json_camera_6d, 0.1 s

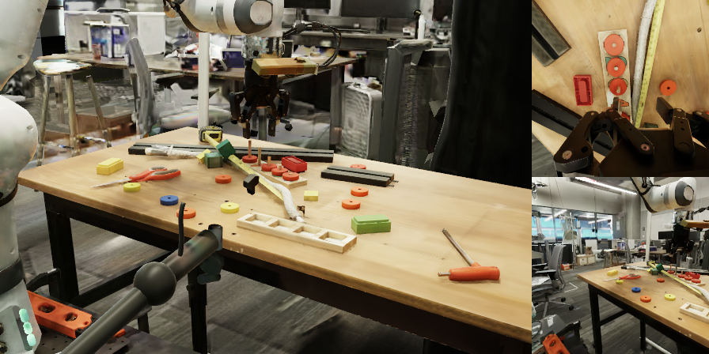R -15 -95 1411, -2 96 28, -87 12 -48, 56. Camera 437, 0 -95 -30
{"arm": {"position": [-0.015, -0.095, 1.411], "rotation": [0.491, 0.258, -0.832, -0.871, 0.123, -0.476], "gripper": 0.056}}

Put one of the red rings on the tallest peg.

{"arm": {"position": [-0.001, -0.093, 1.424], "rotation": [0.531, 0.258, -0.807, -0.847, 0.152, -0.509], "gripper": 0.055}}
